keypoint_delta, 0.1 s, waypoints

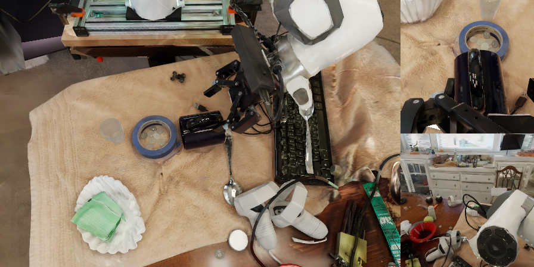R 26 531 322, -71 68 -14, -20 0 98, 87. Camera 641, 1 89 45, 100 -1 0

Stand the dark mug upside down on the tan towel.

R499500500500501498500501507
